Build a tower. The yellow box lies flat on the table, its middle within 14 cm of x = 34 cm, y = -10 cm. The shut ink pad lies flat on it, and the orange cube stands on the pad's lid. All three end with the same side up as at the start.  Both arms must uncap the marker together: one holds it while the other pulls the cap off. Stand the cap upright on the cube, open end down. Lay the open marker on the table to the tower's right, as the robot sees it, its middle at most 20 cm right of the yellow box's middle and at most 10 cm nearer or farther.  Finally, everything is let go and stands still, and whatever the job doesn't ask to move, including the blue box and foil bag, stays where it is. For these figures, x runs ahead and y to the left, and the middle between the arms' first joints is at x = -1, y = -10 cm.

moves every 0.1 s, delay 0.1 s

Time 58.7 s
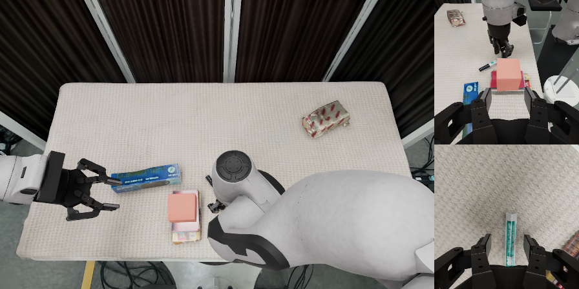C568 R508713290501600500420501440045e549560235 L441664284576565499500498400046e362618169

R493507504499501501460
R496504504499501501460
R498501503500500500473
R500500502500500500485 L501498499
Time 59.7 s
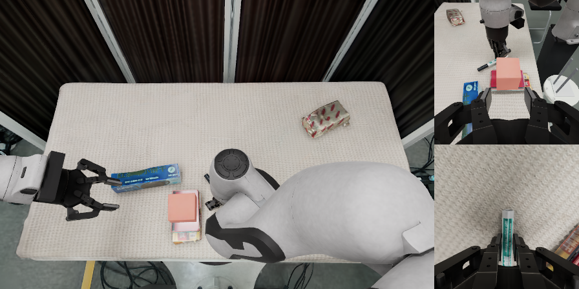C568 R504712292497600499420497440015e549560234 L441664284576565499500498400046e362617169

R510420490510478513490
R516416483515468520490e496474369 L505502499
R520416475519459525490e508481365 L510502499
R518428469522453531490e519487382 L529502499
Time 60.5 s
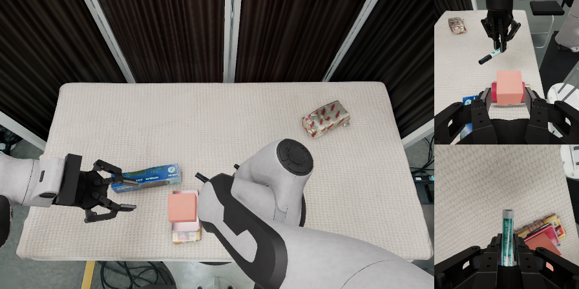C568 R507688289465594502460487409015e551553205 L457662283579562501501500400046e361615175

R494497473522457538490e518499502 L585507500498502504500
R492504478519467531490e512500511 L566515502498502505500e494461578
R492509483516477523490e506500516 L548523504499501506500e500463570
R492509488511486515490e503501514 L526529505500500506500
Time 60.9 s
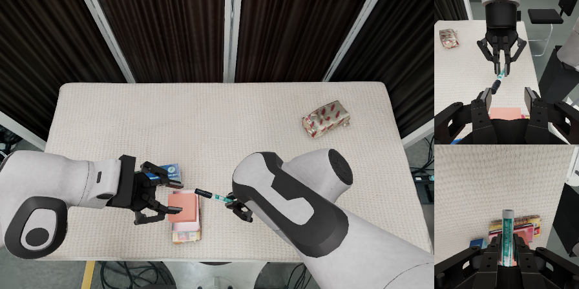C568 R508688284441580500495496400015e554553205 L483664282579561498499499400046e358606193

R492507492506492509490 L510533505500500505500
R491501494504496506490 L501526504500499504500
R490496496503498505490 L499517503
R490493498503499505490 L500509502
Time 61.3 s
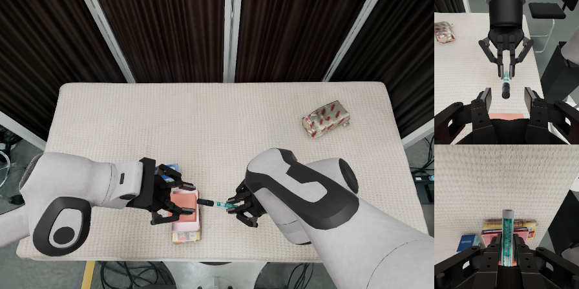C568 R508691282439579498500497400015e555553208 L484670283577563498501497400046e359601201

R491492499503500505490 L502505502
R493493499503500504490 L502505501
R496494499502500503490 L502505501
R498495499 L503504501
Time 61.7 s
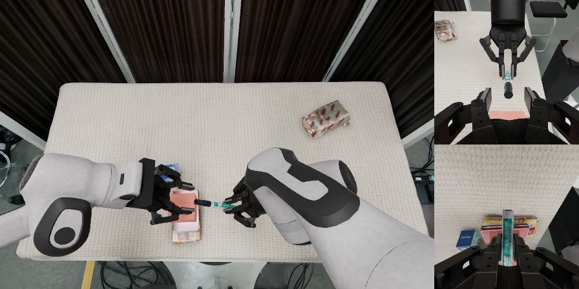C568 R506690283436577499500499400015e555553208 L483671283577564499500498400046e359601201

R499496499 L503502501
R500496499 L503501501
R501497499
R501498499
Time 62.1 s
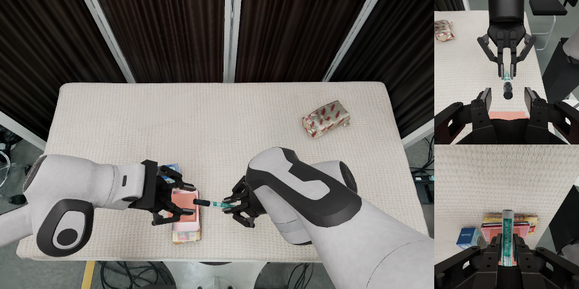C568 R505689283435576500500500400015e555553208 L485671283577564499499499400046e358601202

R502499498 L498500502
R502500497 L498500503
R502501497 L498500503
R502502497 L498500502
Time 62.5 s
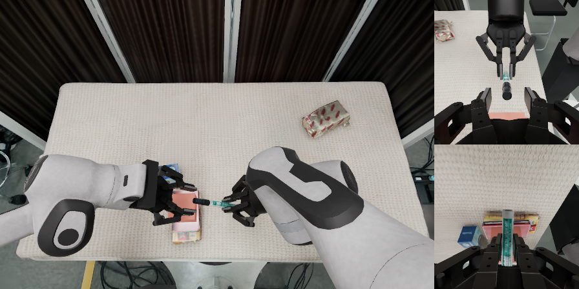C568 R505689283435576500500500400015e555553207 L485671283577564499500499400046e358601203

R502501497 L498500502
R501501499
hold
hold
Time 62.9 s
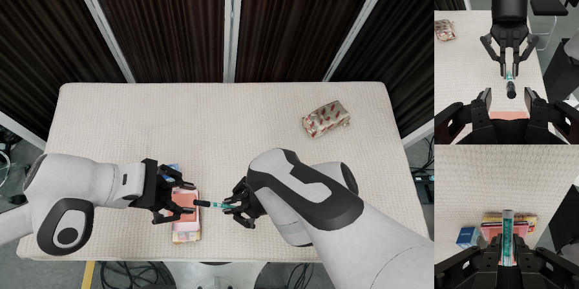C568 R506689282435576500500500400015e555553207 L484671284577564499500499400046e358601203

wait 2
L502503498
L505505498
L511511497
L517515496
L520517496
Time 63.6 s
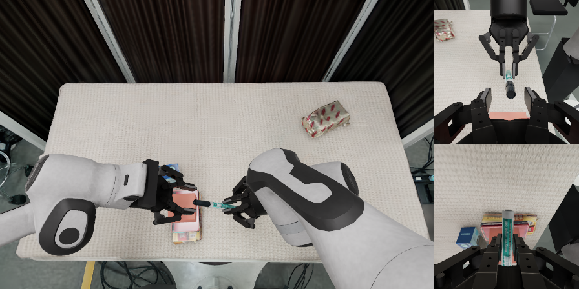C568 R506689282435576500500500400015e555553207 L486673283577564499500498400046e359601206

L520517495
L514513496
L508508497e503496514
L502504499e501499505
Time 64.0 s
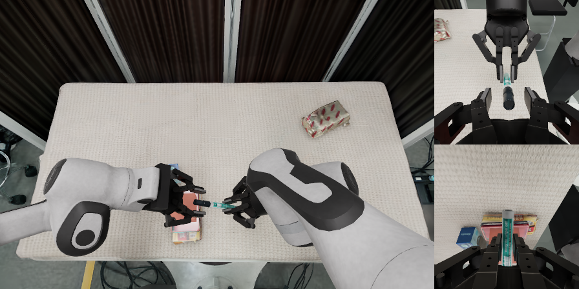C568 R506689282435576500500500400015e555553207 L491677282576565498499498400046e360599214

hold
hold
L500498501
L500498501
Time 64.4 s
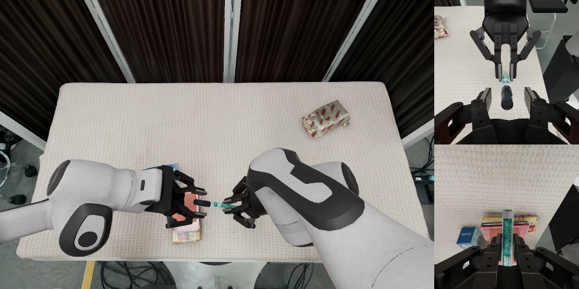C568 R506689282435576500500500400015e555553207 L491678282576565498499498400046e360598215

hold
L500498499500500500460
L500498499500500500460
L500498498500500500460
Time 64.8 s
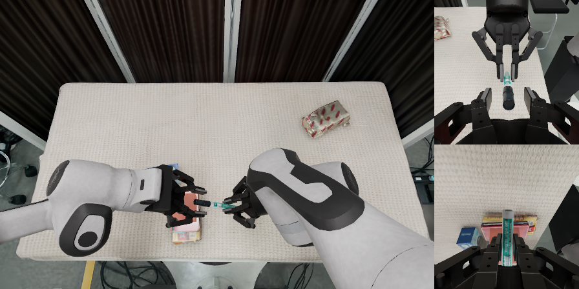C568 R506689282435576500500500400015e555553207 L491678282576565499500498400031e360598215

L500498498500500500469
L500498499500500500484
L499498499500500500487
L497496499500500500487
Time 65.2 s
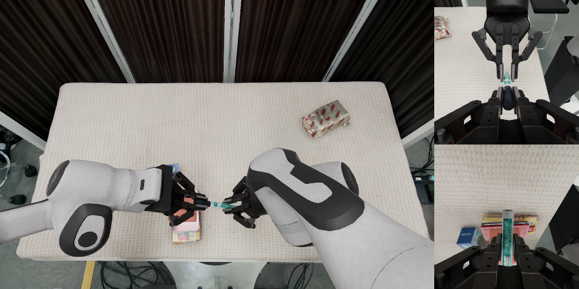C568 R506689282436576500500500400015e555553207 L491678282576565499500499400013e360598214

L495494499500500500487
L487487498
L479480498e488524457
R503501500 L472473499e486532444
R506502501 L467468500500499497490
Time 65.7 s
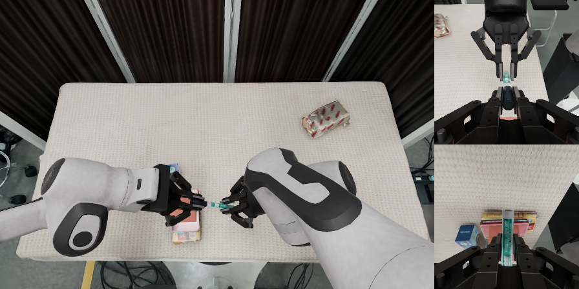C568 R504689282435576499501500400015e555553207 L487675282574567499499499400013e359600207

R506502500 L471471500500500496490
R503502498 L480474499500500495490
R501502497 L493481497500502499490
R499501497 L502487496499504504490
